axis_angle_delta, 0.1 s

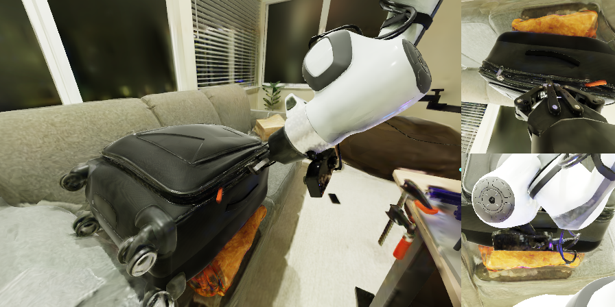R 534 51 349, 70 -18 -69, 17 98 -9, 1. Camera 376 427 579, 45 -79 -42, -88 -48 -2

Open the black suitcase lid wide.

position: 0.1 -0.1 0.4; gripper: 0.0
